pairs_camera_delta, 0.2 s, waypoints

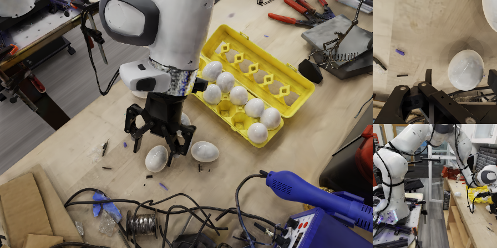R -72 70 548, -24 83 51, 93 35 -14, 75. Camera 554, 1 -45 -89

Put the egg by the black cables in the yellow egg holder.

position x=+6 y=+9 z=+7 rotation rx=-0.1 ry=+1.3 rz=-0.7 grip=-39
